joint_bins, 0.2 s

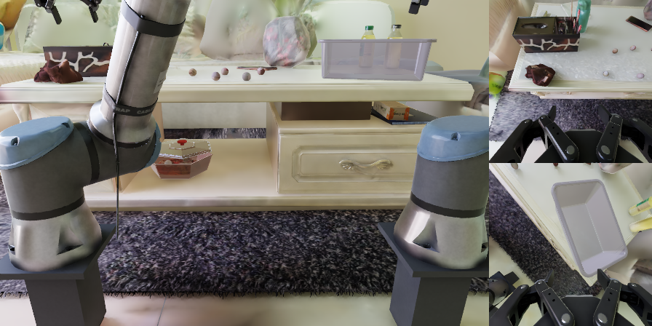R joints -83 -67 -99 -83 88 -46, 419 -441 186, 34 1 -94, 75 -60 27, 88. L joints -43 -54 -111 -86 69 42, 375 415 160, 46 -3 -89, 1 -100 4, 88. Camera -559 3 121, 94 0 -34, 0 -100 -1

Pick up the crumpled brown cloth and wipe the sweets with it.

123 121 135 125 132 96 255 128 128 128 128 128 128 255
